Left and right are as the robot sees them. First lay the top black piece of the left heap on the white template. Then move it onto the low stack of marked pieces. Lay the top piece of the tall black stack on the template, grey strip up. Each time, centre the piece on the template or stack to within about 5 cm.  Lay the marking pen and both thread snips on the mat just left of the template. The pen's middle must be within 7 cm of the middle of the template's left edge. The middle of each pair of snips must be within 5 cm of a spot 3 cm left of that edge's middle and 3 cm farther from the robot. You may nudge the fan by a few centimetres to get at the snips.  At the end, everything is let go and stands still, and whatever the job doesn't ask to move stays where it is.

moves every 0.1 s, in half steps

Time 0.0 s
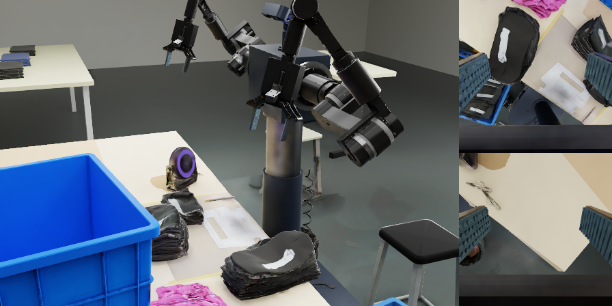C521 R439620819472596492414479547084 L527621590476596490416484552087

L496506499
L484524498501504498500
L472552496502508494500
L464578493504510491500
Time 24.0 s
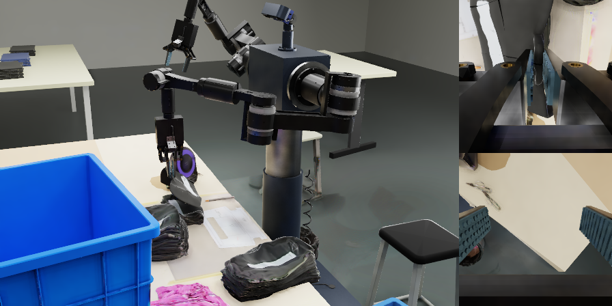C521 R439620819472596492414479547084 L449686684500600501404500472009

hold
hold
hold
hold
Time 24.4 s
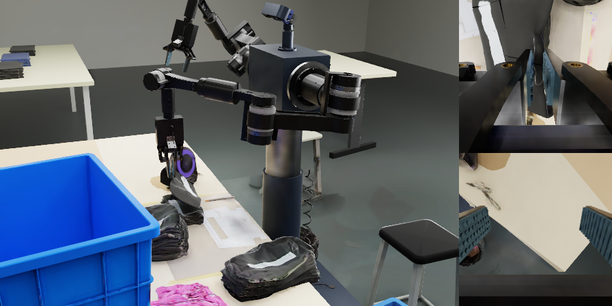C521 R439620819472596492414479547084 L449686684500600501404500472009

hold
hold
hold
hold
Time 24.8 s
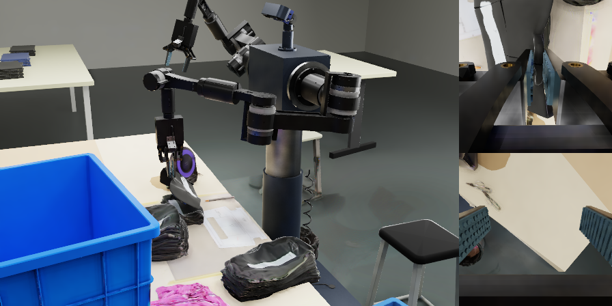C521 R439620819472596492414479547084 L449686684500600501404500472009

hold
hold
hold
hold
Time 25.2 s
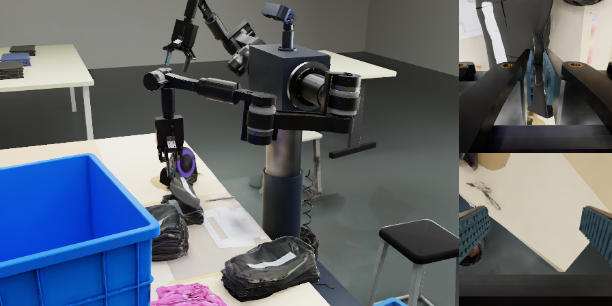C521 R439620819472596492414479547084 L449686684500600501404500472009

hold
hold
hold
hold
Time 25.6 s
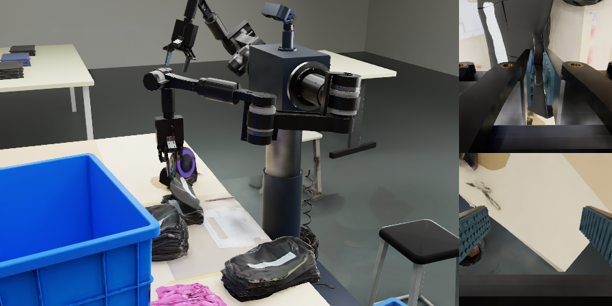C521 R439620819472596492414479547084 L449686684500600501404500472009

hold
hold
hold
hold
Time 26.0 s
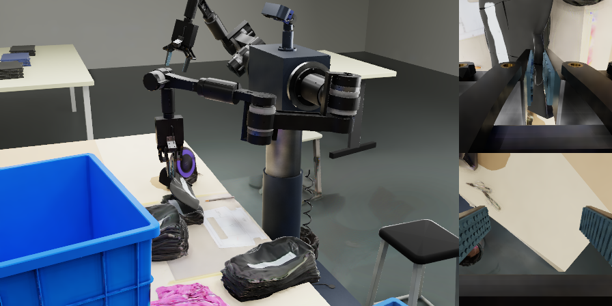C521 R439620819472596492414479547084 L449686684500600501404500472009

hold
hold
hold
hold
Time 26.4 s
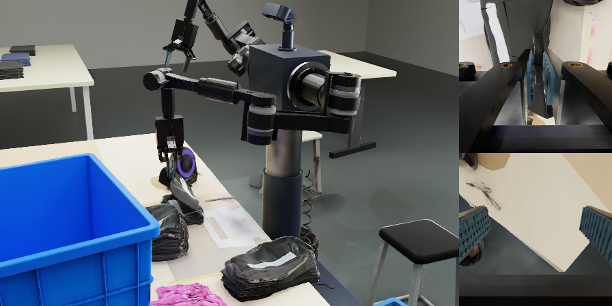C521 R439620819472596492414479547084 L449686684500600501404500472009

hold
hold
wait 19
L501492509
L504484519498500499493
